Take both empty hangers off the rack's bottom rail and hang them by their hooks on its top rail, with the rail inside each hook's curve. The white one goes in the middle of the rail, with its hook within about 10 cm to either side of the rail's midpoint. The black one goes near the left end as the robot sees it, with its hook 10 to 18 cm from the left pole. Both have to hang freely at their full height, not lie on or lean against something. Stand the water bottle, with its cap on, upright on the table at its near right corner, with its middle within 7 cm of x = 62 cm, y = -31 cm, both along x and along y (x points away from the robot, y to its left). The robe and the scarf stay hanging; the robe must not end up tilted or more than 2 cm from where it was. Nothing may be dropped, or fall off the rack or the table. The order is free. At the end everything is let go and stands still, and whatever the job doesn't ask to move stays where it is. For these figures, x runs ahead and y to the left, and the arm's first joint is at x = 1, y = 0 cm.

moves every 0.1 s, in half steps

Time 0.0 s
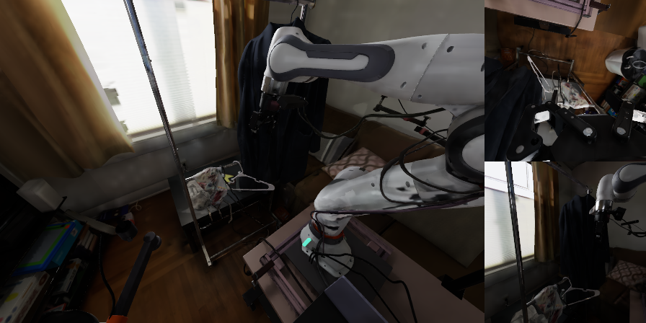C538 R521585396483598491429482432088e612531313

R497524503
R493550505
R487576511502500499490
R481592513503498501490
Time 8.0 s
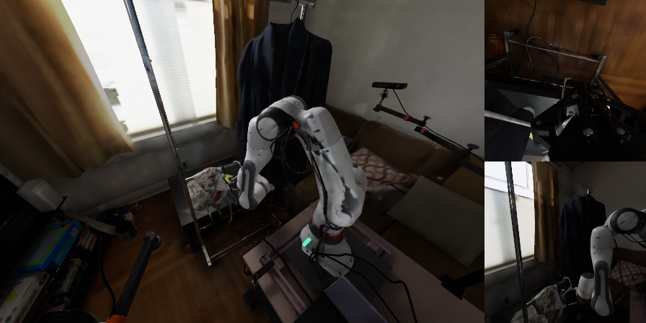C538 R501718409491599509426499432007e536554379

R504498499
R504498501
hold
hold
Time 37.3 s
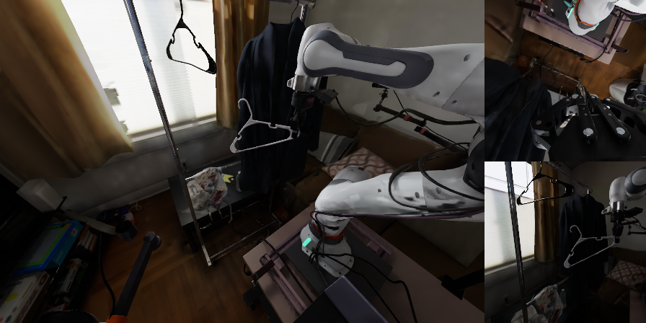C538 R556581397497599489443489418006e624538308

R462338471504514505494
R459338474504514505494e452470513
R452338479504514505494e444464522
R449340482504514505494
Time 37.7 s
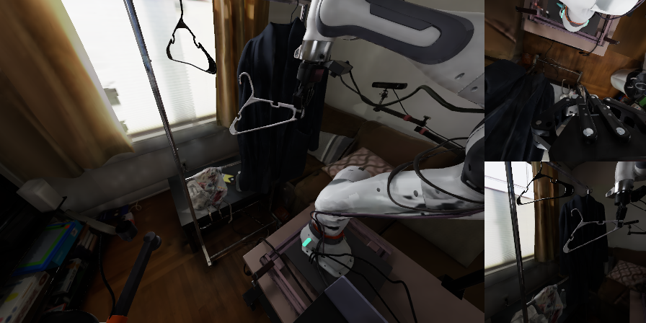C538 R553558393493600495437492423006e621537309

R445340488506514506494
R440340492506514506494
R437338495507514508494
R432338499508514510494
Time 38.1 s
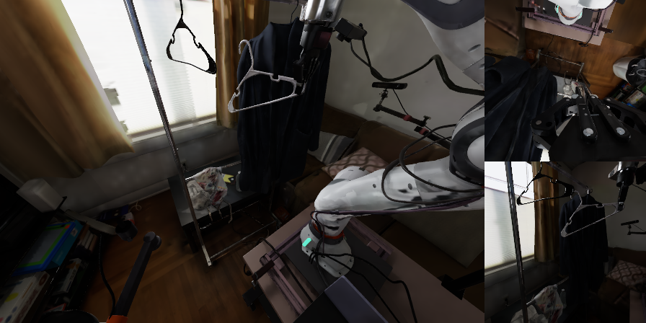C538 R549538391491600502431495427006e615533312

R429338502508514512494
R427338503508514512494
R427342503510514511494
R429346502510514511494
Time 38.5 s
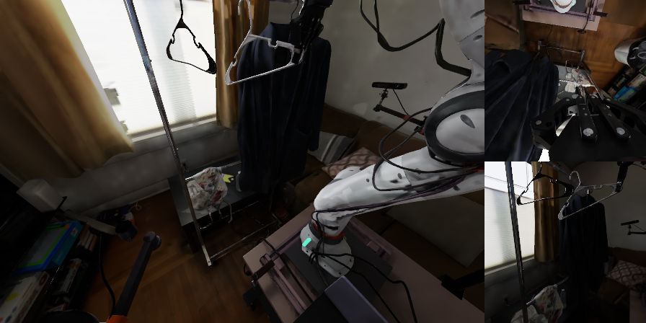C538 R542516391485598510425496434006e606527320

R436370504507510508494
R443392506505506507494
R456430507
R465458508
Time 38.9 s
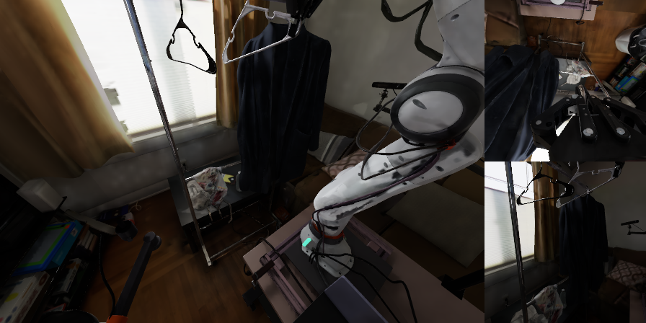C538 R536500391483597516421496439006e596523330

R474478505
R478486499
R482490496
R483492493
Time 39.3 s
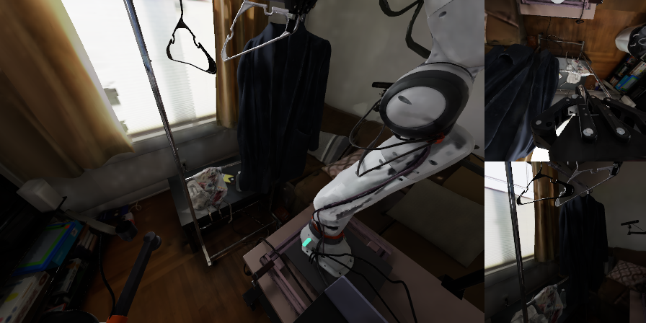C538 R535498392483597516421496439006e593523334

R485496493
R488498496
R493500498
hold
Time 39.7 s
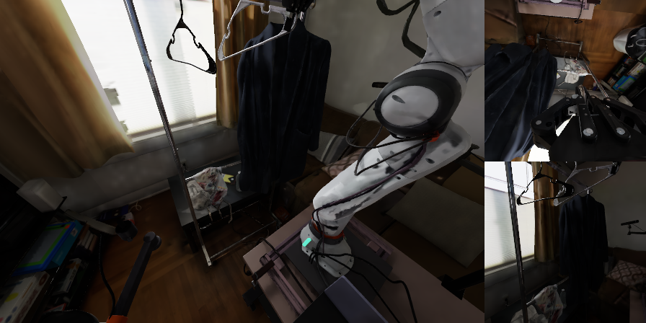C538 R533497392482597515422495438006e591523335

hold
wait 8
R488500519
R471498538
R457498558
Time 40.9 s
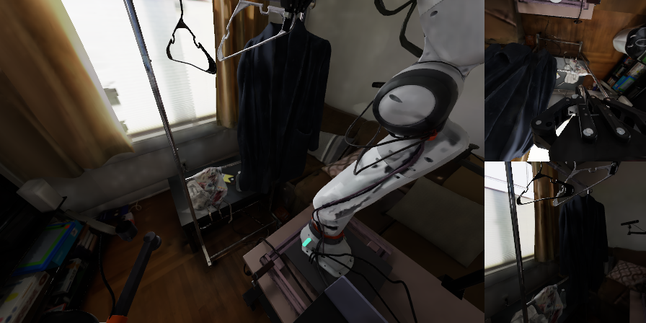C538 R532498393482597514422495438006e590523336

R448496567
R448494567
R458492555
R469498543499500498494
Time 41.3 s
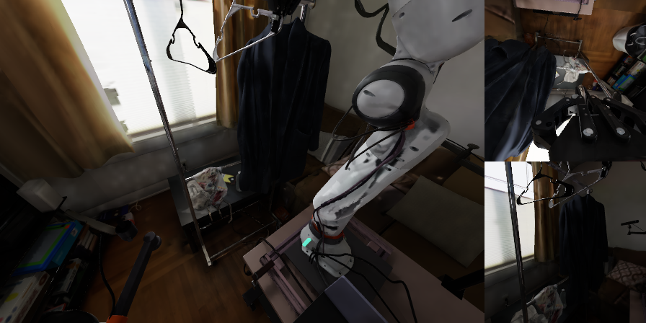C538 R525498401482598513422494437006e584523344

R479504531496500495494
R485508524494500494494
R491508516494500494494
R496508508495500493494
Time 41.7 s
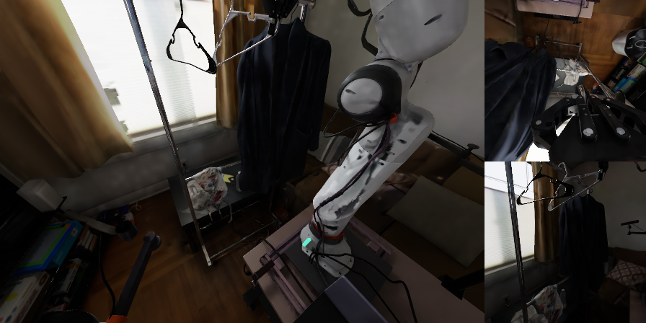C538 R524500403485598509422494437006e580523350

R500508500496500495494
R502508495496502495494
R506510492496502495494
R504510494496502495494
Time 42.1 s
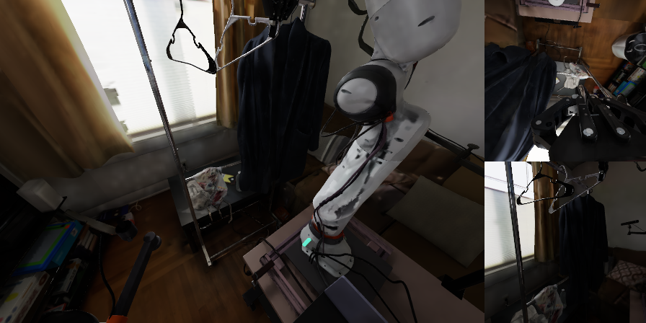C538 R525501403487599507422495437006e579524351

R501508497
R499506498
R498504501
R496504501
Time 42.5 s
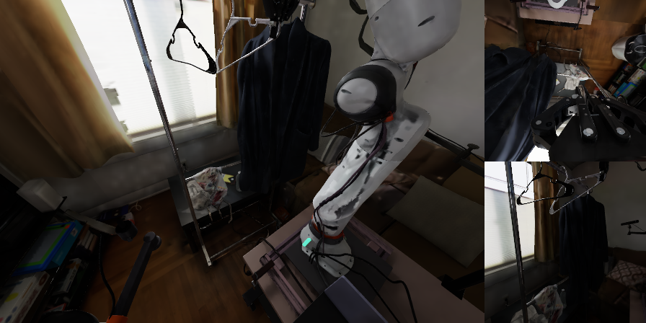C538 R525502402488599506422495437006e578524351

R496504501
R496504501
hold
hold
hold
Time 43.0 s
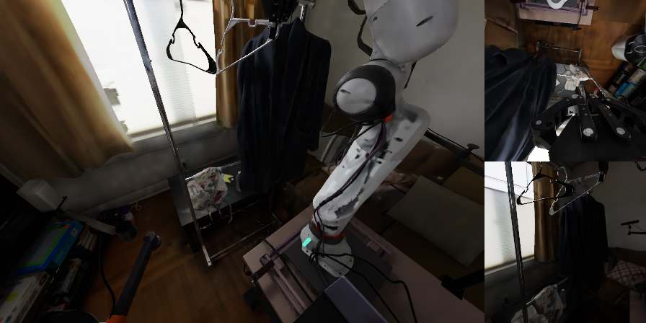C538 R525502402489599506422495438006e578524351

hold
hold
hold
hold
hold
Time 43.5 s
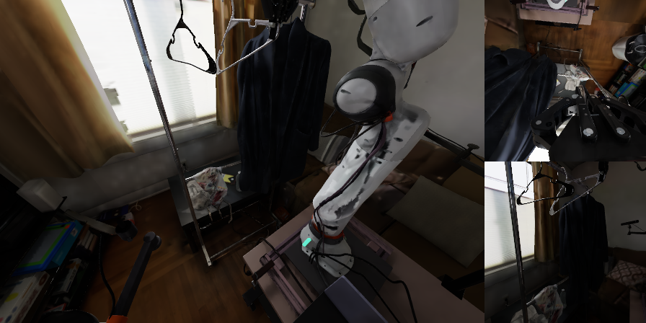C538 R525502402489599506422495438006e578524351

hold
hold
R500498500500498500529
R500498500500498500529
R500498500500498500528
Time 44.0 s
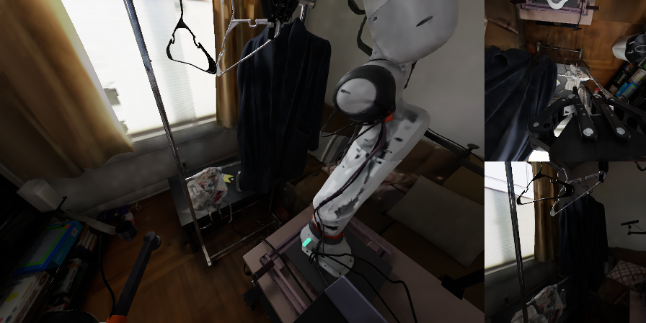C538 R525502402489599506422495438022e578524351

R500498500500498500518
R500498500500498500508
hold
hold
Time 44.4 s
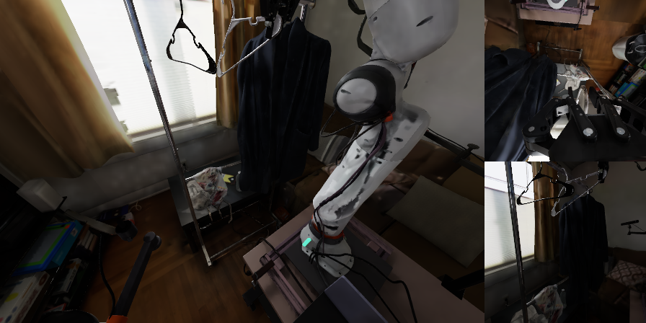C538 R525502402489599506422495438035e578524351

hold
hold
hold
hold
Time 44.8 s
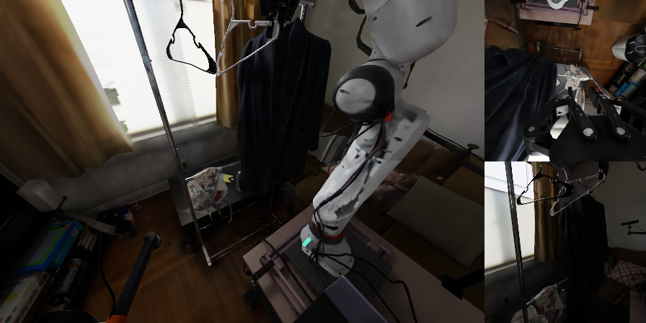C538 R525502402489599506422495438035e578524352

hold
hold
hold
hold
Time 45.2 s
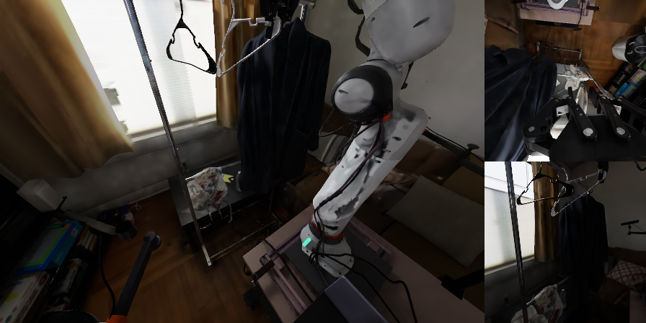C538 R525502402489599506422495438035e577524352

hold
hold
hold
R519500476500500500505
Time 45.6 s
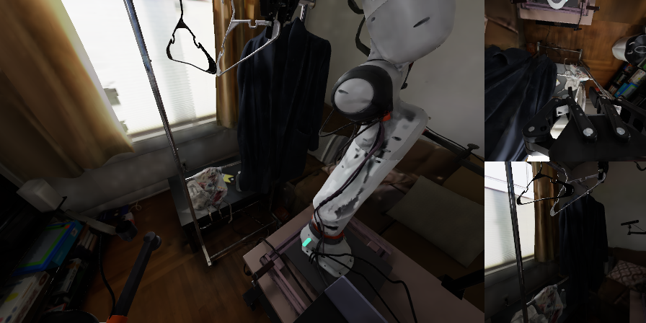C538 R525502402489599506422495437036e578524351

R538500452500500500505
R540502452
R553522447504504499505
R561544451506504498505
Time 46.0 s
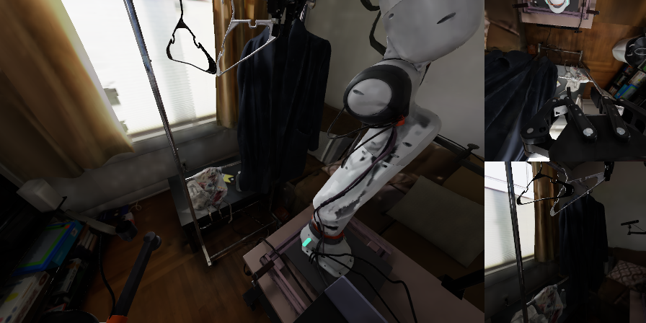C538 R530501396490599507422496438043e583523345

R567564455510506499500
R554562466508506499500
R552578479512506498500
R547594494514508497500
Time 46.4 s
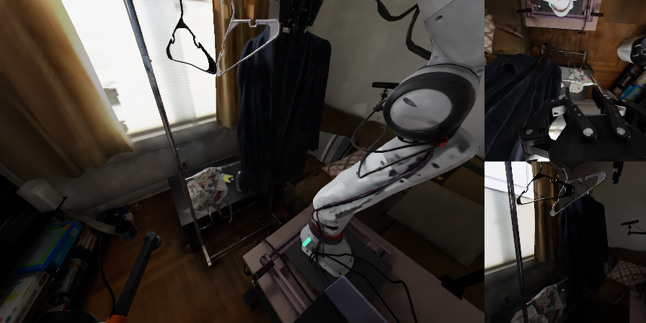C538 R538507392491599511420500439046e595524330

R546610505518508496500
R537600504516508497500
R540604505516508497500
R542606504518508498500
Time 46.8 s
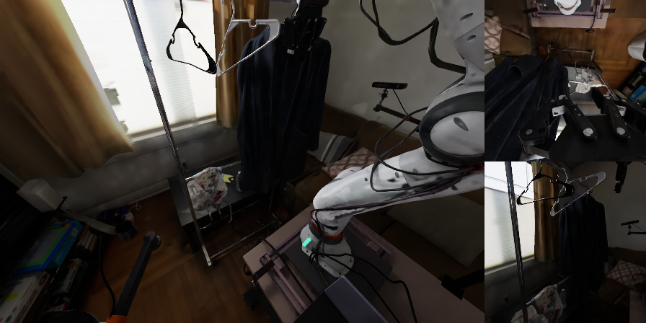C538 R543518392495599516419506442046e605528318

R545612507522508496500
R539596507520508497500
R533600509520508497500
R526604514521510495500
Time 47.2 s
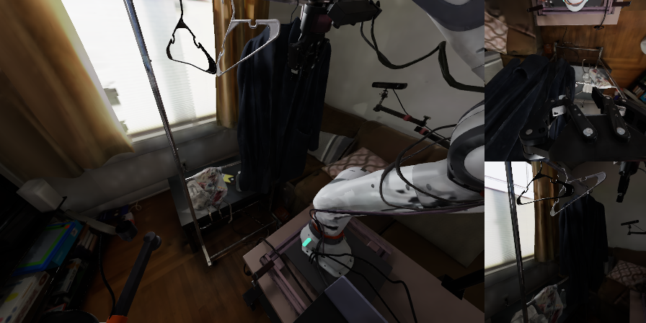C538 R548530393498597523417511445046e612533308

R524612519523510494500
R517598517521510495500
R509598518521512493500
R504600522523514492500
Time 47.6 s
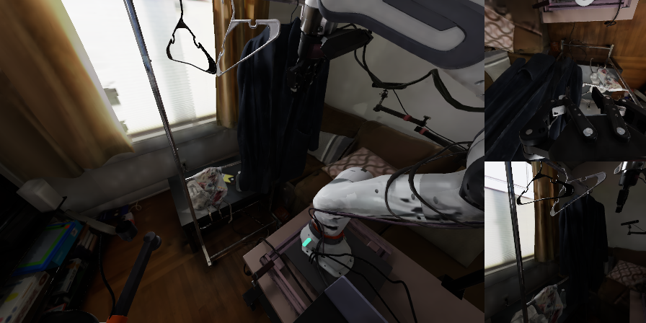C538 R551542395503595530417519448046e616539301

R497608529523518492500
R496594525521516493500
R491594529521518493500
R486592533520518491500
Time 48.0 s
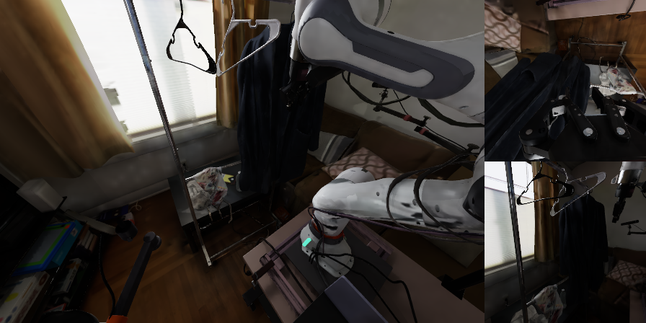C538 R549554399510593536416527453046e617542297

R482598538522520490500
R486584533518518491500
R480582535518518491500
R475582538520518491500
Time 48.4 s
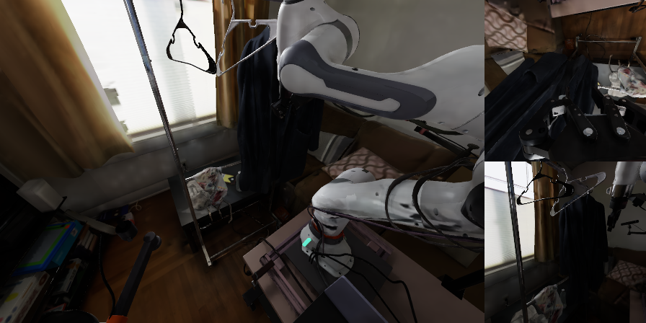C538 R546565403518590540416535459046e614542295

R467588546519518489500
R472576540518516490500
R467578544516518490500
R462576548516518490500
